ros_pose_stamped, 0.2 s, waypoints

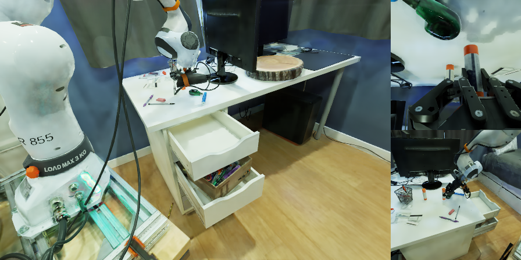R 644 258 79, 39 64 -67, -85 52 0, 27. Camera -33 -487 432, 58 59 -57, 66 -74 -9
pose: {position: {x: 0.6438, y: 0.2583, z: 0.0785}, orientation: {x: -0.448, y: 0.796, z: 0.199, w: 0.356}}
gripper: {position: 0.0266}

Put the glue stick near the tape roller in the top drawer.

pose: {position: {x: 0.6322, y: 0.2570, z: 0.0895}, orientation: {x: -0.454, y: 0.794, z: 0.203, w: 0.349}}
gripper: {position: 0.0002}
